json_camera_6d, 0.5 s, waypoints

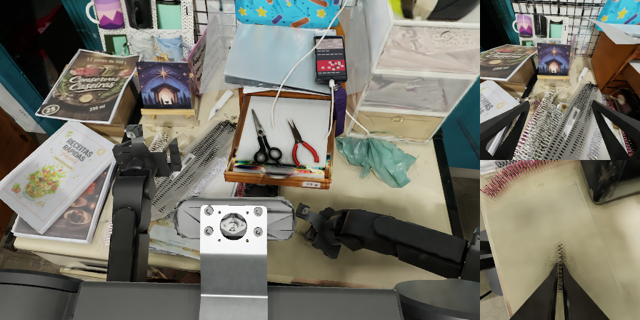R 175 192 838, -41 29 86, 44 -77 47, 6. L -207 -41 806, 4 -60 80, 100 -2 -7, 99. Camera 841, -4 -52 -85
{"right": {"position": [0.175, 0.192, 0.838], "rotation": [-0.801, -0.569, -0.188, 0.437, -0.769, 0.466], "gripper": 0.006}, "left": {"position": [-0.207, -0.041, 0.806], "rotation": [-0.056, -0.796, -0.602, 0.997, -0.018, -0.069], "gripper": 0.099}}

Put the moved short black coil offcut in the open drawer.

{"right": {"position": [0.197, 0.156, 0.739], "rotation": [-0.690, -0.708, -0.154, 0.619, -0.686, 0.382], "gripper": 0.002}, "left": {"position": [-0.207, -0.041, 0.806], "rotation": [-0.056, -0.796, -0.602, 0.997, -0.018, -0.069], "gripper": 0.099}}
